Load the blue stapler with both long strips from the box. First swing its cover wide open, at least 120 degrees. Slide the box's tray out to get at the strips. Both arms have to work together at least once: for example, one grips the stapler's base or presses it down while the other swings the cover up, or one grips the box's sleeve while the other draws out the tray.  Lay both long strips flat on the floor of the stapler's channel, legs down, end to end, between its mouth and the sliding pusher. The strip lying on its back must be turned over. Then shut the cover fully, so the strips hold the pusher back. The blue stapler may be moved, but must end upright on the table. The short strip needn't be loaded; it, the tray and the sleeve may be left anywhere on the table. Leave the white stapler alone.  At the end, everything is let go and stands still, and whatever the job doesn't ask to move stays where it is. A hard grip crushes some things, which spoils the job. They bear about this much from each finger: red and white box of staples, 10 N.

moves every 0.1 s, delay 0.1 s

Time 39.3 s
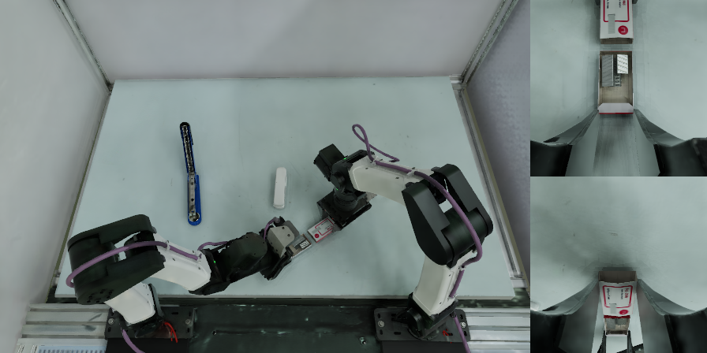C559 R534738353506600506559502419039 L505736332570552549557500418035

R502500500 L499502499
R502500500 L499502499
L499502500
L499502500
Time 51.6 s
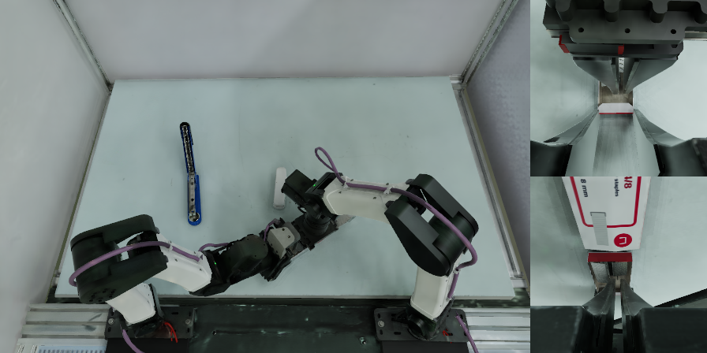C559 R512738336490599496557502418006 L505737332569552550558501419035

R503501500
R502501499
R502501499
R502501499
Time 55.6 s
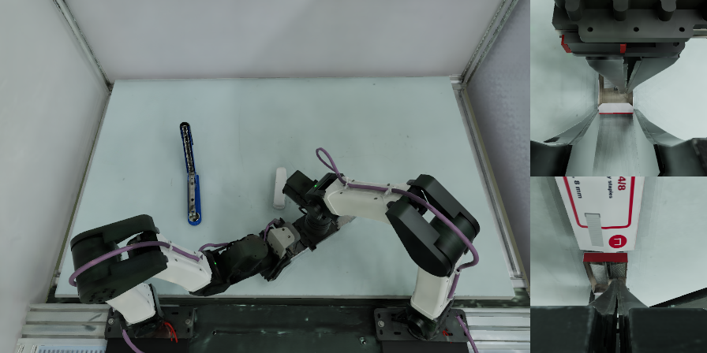C559 R513738335490599495558502419000 L505737332569552550558501419035

R499500502
R499500501
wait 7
R499502499
R498503498
R497502498
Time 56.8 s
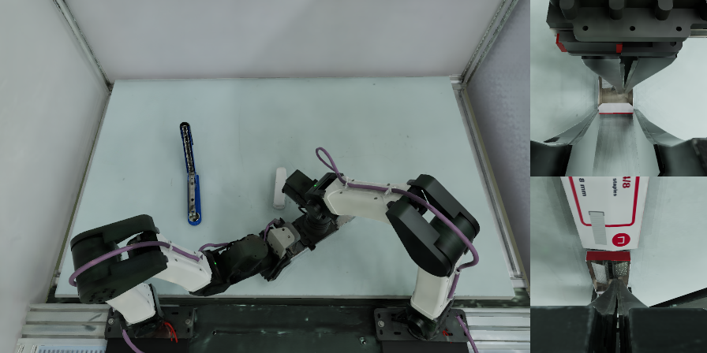C559 R512738336490599495558502418000 L505737332569552550558501419035

R496502497
R497501498
R498501499
R499500500499501499507
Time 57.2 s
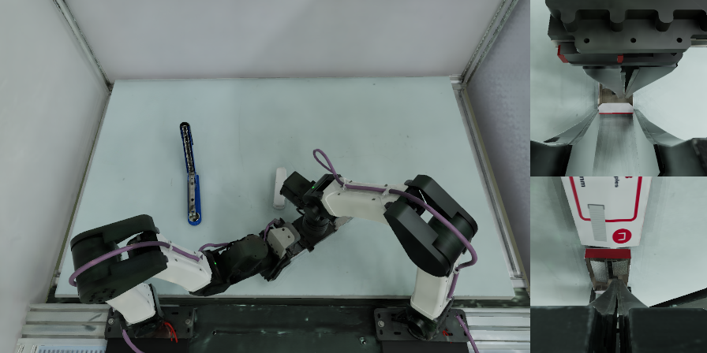C559 R511738335490599495559502419000 L505737332569552550558501419035

R500500500499501499507
R500501500499501499507
R501501499
R501498498
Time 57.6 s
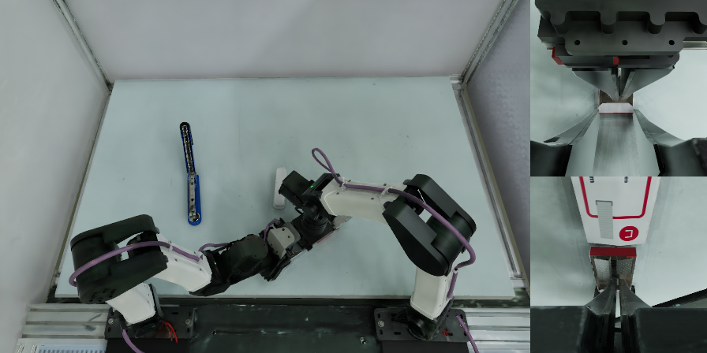C559 R510738336489599496558503419003 L505737332569552550558501419035

R501494498
R501489498
R502484499
R502480499
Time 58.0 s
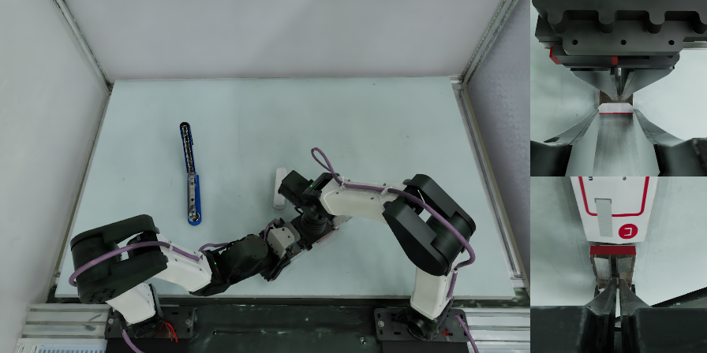C559 R510738336490599495558502418003 L505737332569552550558501419035

R502477498
R502476498
R502475498
R517476508506491500526
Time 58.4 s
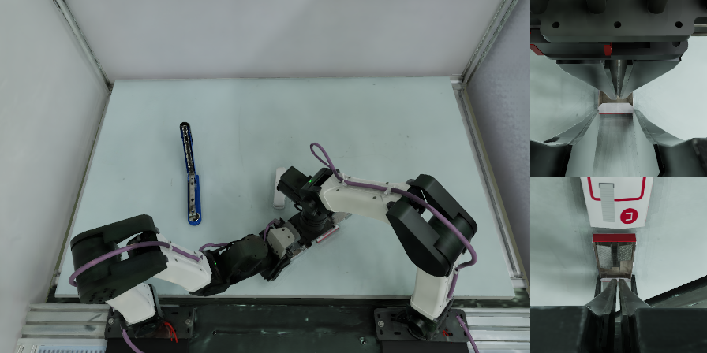C559 R510734336491599494558501418003 L505737332569552550558501419035

R531477518510481499526
R551475533516468498519
R566475545521459496500
R571477547525451494500
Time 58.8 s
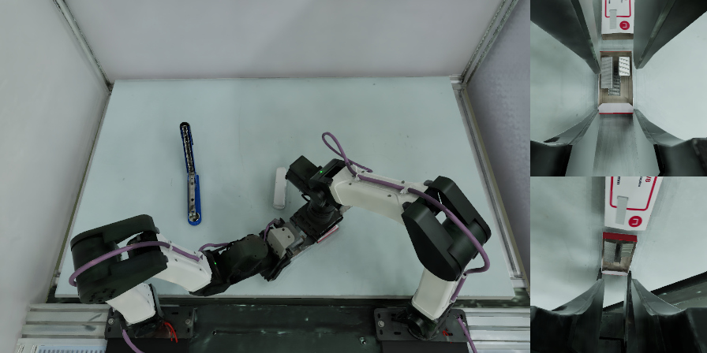C559 R516728341489599500568507427029 L505737332569552550558501419035

R570480543527445492500
R559487534529440490500
R550494528530436489500
R541498526531435490500
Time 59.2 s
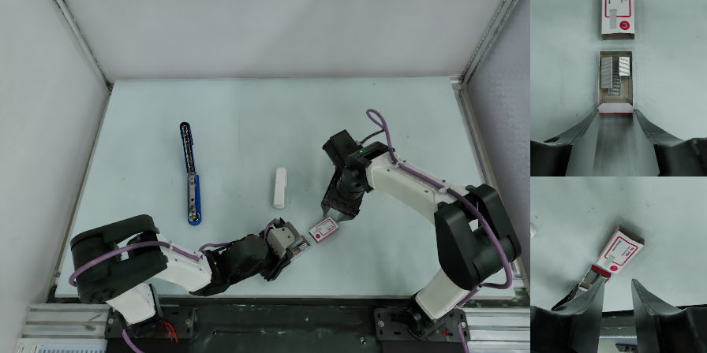C559 R535723353489598518592517466029 L505737332569552550558501419035

R536498529532436491500
R530497530531442493500
R523495530529447494500
R515494526525455496500
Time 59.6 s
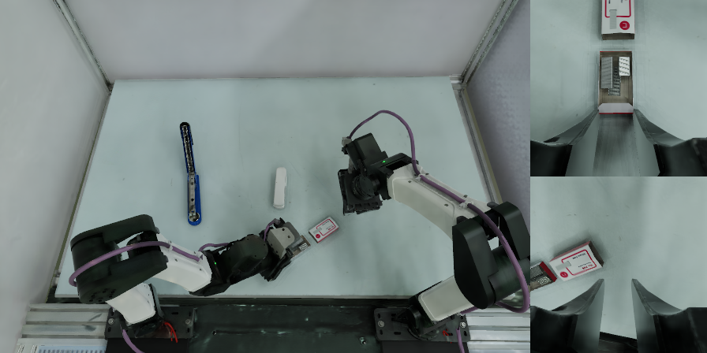C559 R546724357483593532597511522029 L505737332569552550558501419035

R511493523522462497500
R506493517517474498500
R503493513513483499500
R500493510510490500500
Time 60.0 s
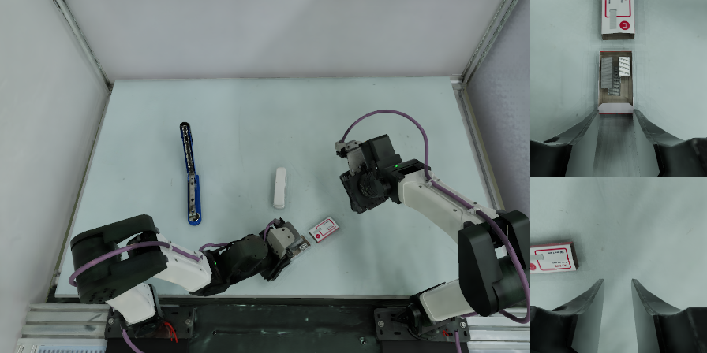C559 R550724361475589538586503552029 L505737332569552550558501419035

R500494508508494501500
R501494506506496501500
R501495505506497502500
R501495504505498501500
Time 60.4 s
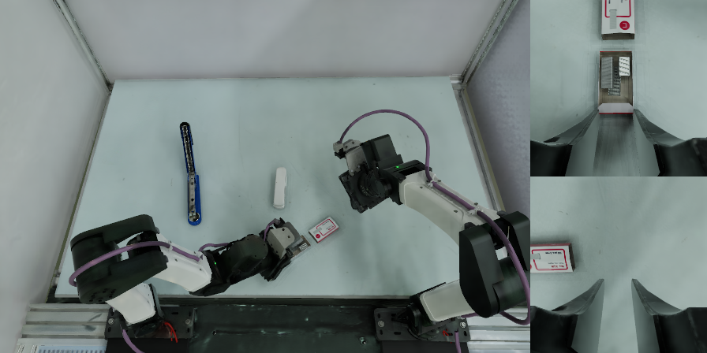C559 R550724362473588539583500556029 L505737332569552550558501419035

R501497504504499501500
R500498503
hold
hold
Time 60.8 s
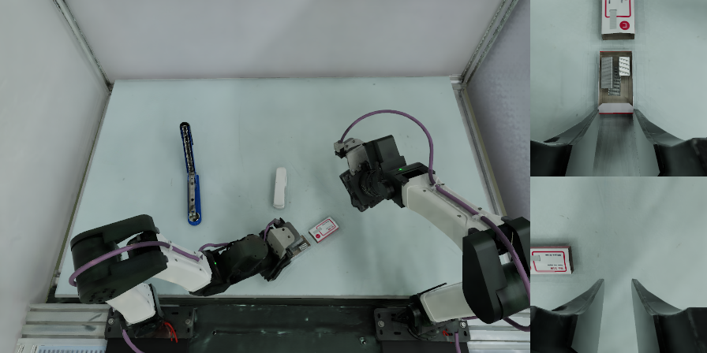C559 R549722363471586543581499558029 L505737332569552550558501419035

hold
R501501499
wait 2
L500500500500500499517
L500500500500500499517
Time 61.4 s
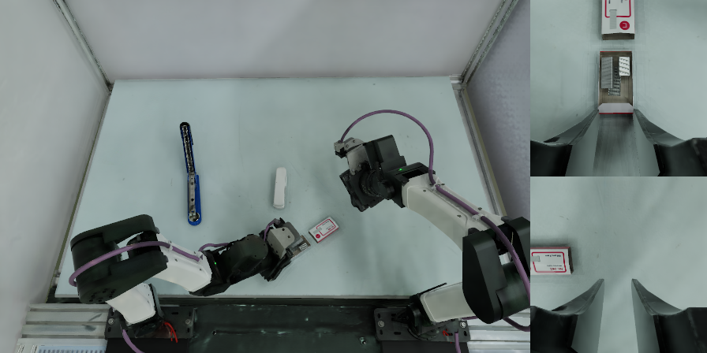C559 R549722363471585543581499558029 L505737332569552550558501419036

L500500500500500499514
hold
L499495499
L499490499
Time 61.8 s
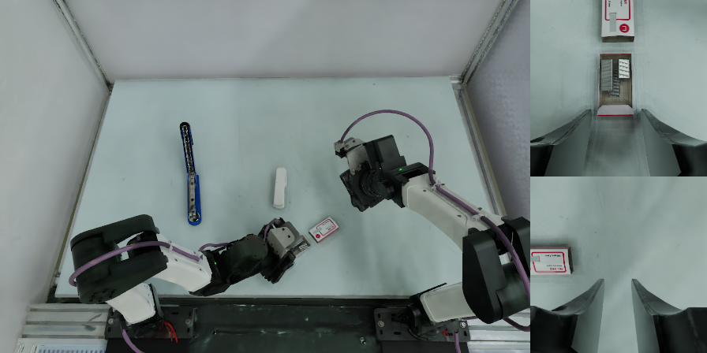C559 R550722363471585543581499558029 L506737332570552550558500419051

L499479499
L498470499
L500474502493489503500
L500484504486478505500
